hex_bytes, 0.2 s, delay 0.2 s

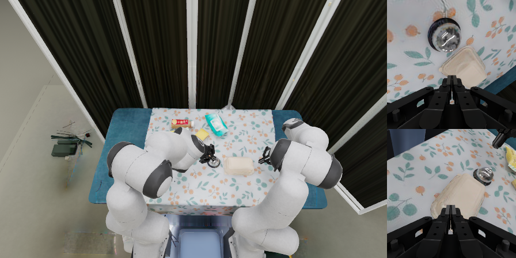R 405 1135 547, -73 67 -14, -46 -33 82, 1. L 119 1118 557, 60 80 -2, 56 -40 73, 1. Camera 1248, 0 83 56, 100 0 0

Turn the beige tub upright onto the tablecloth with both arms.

7977FB81978B85395DFFD7EC8208927F27FA63EFFF
